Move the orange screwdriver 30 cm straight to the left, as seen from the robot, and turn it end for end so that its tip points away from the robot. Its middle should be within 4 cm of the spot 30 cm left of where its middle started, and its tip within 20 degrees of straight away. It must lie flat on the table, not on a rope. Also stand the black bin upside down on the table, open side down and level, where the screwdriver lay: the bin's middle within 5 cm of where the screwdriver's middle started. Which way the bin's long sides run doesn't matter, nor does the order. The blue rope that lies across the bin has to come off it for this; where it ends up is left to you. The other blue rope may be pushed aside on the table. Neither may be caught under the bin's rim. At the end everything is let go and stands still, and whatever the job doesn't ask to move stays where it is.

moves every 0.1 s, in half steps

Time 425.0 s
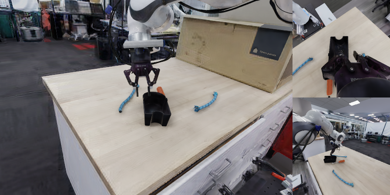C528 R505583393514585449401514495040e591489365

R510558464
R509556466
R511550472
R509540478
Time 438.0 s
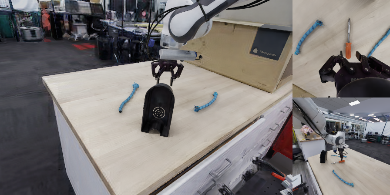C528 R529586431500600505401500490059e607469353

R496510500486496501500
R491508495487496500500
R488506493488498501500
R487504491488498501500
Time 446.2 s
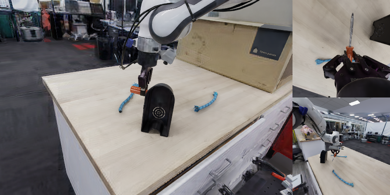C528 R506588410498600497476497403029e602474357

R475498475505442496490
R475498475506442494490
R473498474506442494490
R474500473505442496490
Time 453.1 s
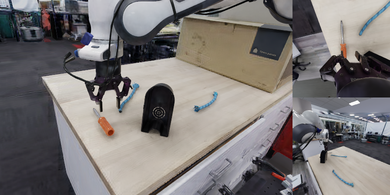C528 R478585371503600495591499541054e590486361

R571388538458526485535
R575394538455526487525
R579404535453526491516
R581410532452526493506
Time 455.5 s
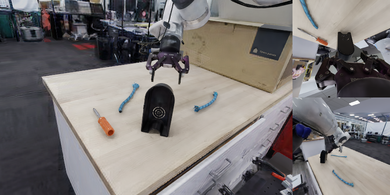C528 R523565385492570429599495484089e625482371

R486482492493498510500
R486482492493498510500
R488482493493498510500
R490484497493498510500
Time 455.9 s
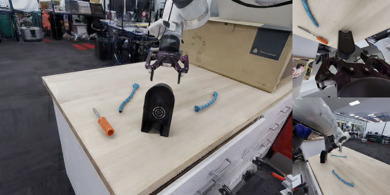C528 R522564384491569428599496484089e625482371

R496490500494498508500
R496494503497500505500
R498496504
R498496504
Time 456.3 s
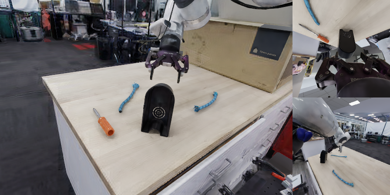C528 R522563384489567427599499484089e626483372

hold
hold
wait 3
R498514483500502500500
R495526468500506500500
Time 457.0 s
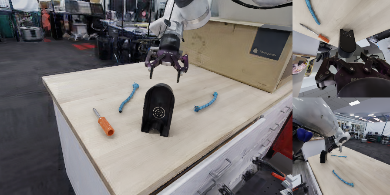C528 R521563384488567427599500484089e626483372

R492538460501508498500
R496546457501510498500
R503546465502510496500
R507544474502508496500
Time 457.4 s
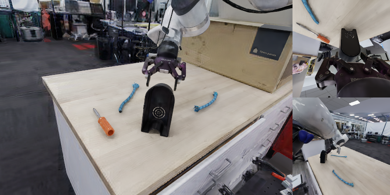C528 R519568379486567427598500482089e626483372

R508540484502506496500
R508538489502506496500
R506534492502504496500
R507532495
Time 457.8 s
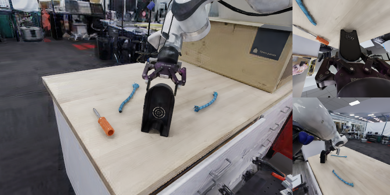C528 R519572377485567427598500480089e627484372

R505524498
R504520500
R503518499504502497460
R503516499504502497460
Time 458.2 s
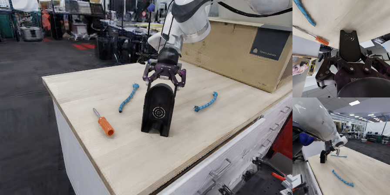C528 R519573377485566427598500480084e627484372

R503516499504502497460
R503516499504502497460
R503516499504502497460
R503516499504502497460
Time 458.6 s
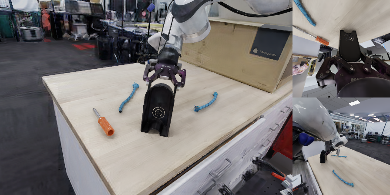C528 R519573377485566427598500480083e627484372

R503516499
R504516497
R504516497
R505516498
R505492498
R504466497
R505466498
R505468498
R505472498
R506476497
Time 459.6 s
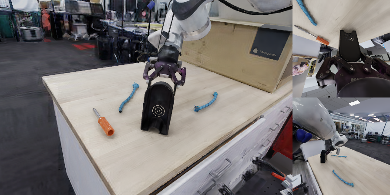C528 R519571377485568428598500480083e627482371

R506478494
R507480495
R507486495
R506492497
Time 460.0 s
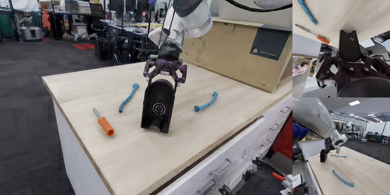C528 R519569377485568428598499479083e627481370

R505496498
hold
hold
hold
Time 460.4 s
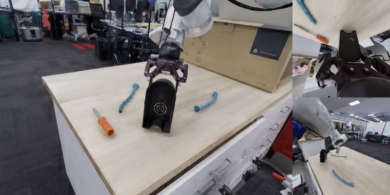C528 R520568376485568428598499479083e627480369

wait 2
R499492511515500497490
R502484522531500494490
R504480531546500490490
R509484539559498486490
R513492543565498485490
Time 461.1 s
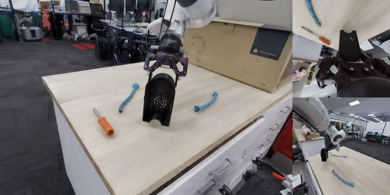C528 R519564379487578439598499479083e626474363

R517500545566498483490
R519508549566498483490
R521512554566498483490
R520516556567498486490
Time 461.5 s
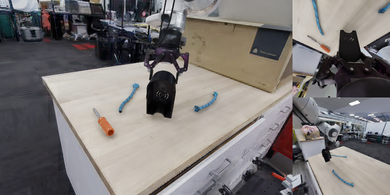C528 R521564383494591460598498479083e623465351

R517516557567500486490
R516518559567500486490
R516520560565498485490
R511522560564498486490
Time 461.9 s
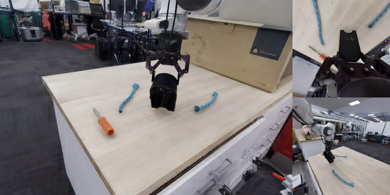C528 R523567389501599487597496478083e619460339

R505522559563496488490
R503526558565496489490
R501526557564496491490
R498528555562496490490
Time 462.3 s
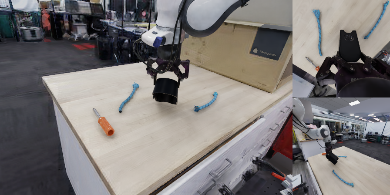C528 R527573397511597519597494476083e615458333

R494530554561496492490
R489534551558494492490
R483540545556494496490
R477548542554494497490
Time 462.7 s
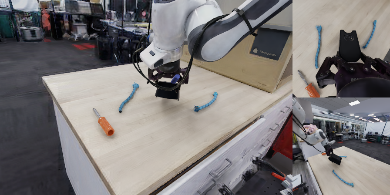C528 R530577404518586548596494474083e611459334

R478554541550494495490
R479556536547494493490
R475554530541494495490
R473544522529494497490
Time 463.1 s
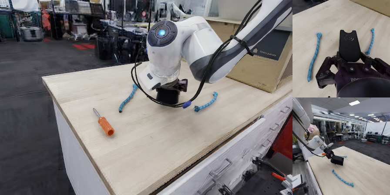C528 R531583409522571566596495473083e607463340

R468540517521494500490
R466534516515494501490
R466530516514494503490
R467526512512494502490
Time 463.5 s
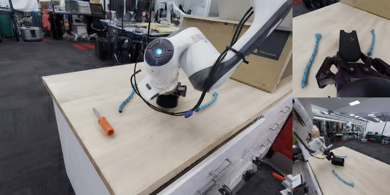C528 R532587411524566571596495472083e604465344

R466526509508494502490
R465528506505492503490
R465528506505492503490
R466530505504492505490
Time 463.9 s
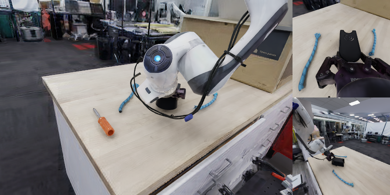C528 R532590411524565572596496472083e603467346

R467524503503494504490
R467520503503494504490
R466514505504492502490
R466512505504492502490
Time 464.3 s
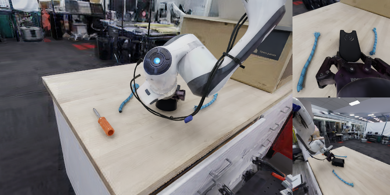C528 R532591411524565572596496472083e602468347

R467510503504492502490
R467510503504492502490
R472512501504494502490
R481510501
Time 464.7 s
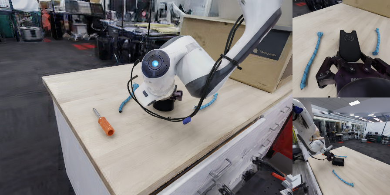C528 R528592411521564574597497475083e601469348

R490506502
hold
hold
hold
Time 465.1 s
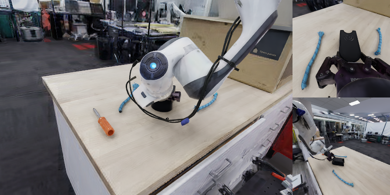C528 R527593412521564574597497475083e600470349

hold
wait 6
R503498499500500500514
R503498499500500500506
R503498499500500500506
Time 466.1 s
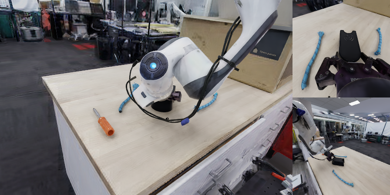C528 R527593412521564574597497475089e600470349

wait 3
R504500497
R504502497
R504502497
R504502497
R502476492
R499452488
R496424478
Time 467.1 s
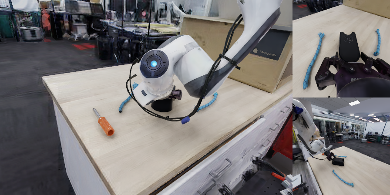C528 R527589412521563575597498475089e601468346

R494408465
R494396456
R494392452
R496390448
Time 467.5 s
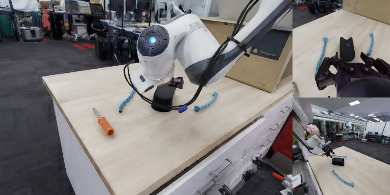C528 R525575406521563575597498474089e604462336

R494388447
R498422461
R501456476
R504488488
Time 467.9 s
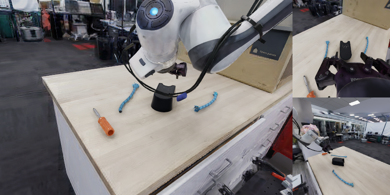C528 R524562401521561576597498474089e607457324

R503506495492498498500
R500510496491498500500
R496506498493498501500
R495502497
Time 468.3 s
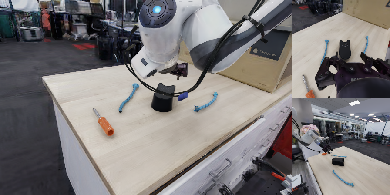C528 R525563401521564574597497475089e608457323

R495498497
R496498495
R496496498
R497496501
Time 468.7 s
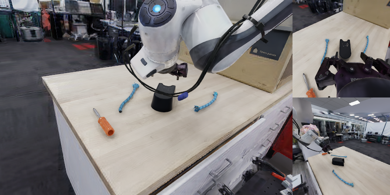C528 R524563400520564574597497476089e608457323

R499496502
hold
hold
hold
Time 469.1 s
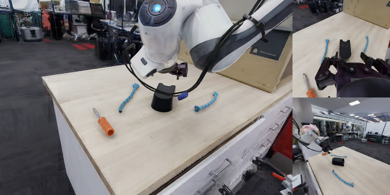C528 R524563400520564574597497476089e608457323

hold
hold
hold
hold
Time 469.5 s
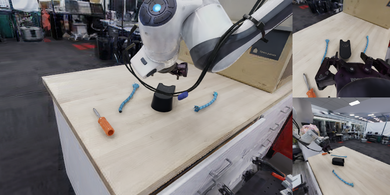C528 R524563400520564574597497476089e608457323

hold
hold
hold
hold
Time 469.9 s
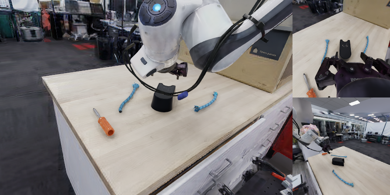C528 R524563400520564574597497476089e608457323

done
